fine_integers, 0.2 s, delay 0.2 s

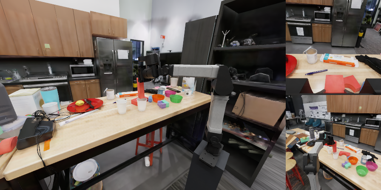R 479 107 235, 95 -26 -19, -25 -97 6, 27. Camera -53 586 389, 68 -64 -34, -68 -73 2
47907,10741,23451,22649,-2329,18481,2680

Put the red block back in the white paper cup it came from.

47596,9211,24765,21984,-3293,19145,0
